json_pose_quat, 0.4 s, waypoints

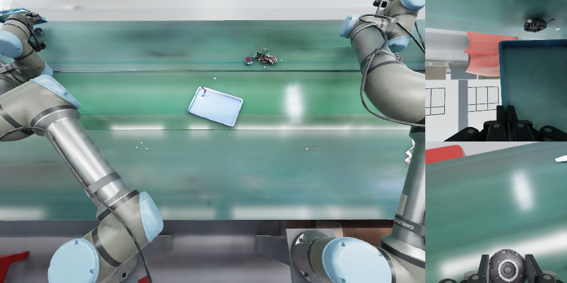R 918 -694 60, 49 -11 -87, -22 -97 0, 40. L 947 811 156, 91 31 -27, -32 95 0, 6. Camera 75 8 749, 40 0 -92, 0 -100 0
{"right": {"position": [0.918, -0.694, 0.060], "rotation": [0.031, 0.960, -0.109, 0.257], "gripper": 0.040}, "left": {"position": [0.947, 0.811, 0.156], "rotation": [0.595, -0.130, 0.787, 0.101], "gripper": 0.006}}

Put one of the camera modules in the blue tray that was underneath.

{"right": {"position": [0.862, -0.590, 0.089], "rotation": [0.034, 0.959, -0.121, 0.255], "gripper": 0.000}, "left": {"position": [0.967, 0.820, 0.134], "rotation": [0.594, -0.132, 0.787, 0.102], "gripper": 0.000}}
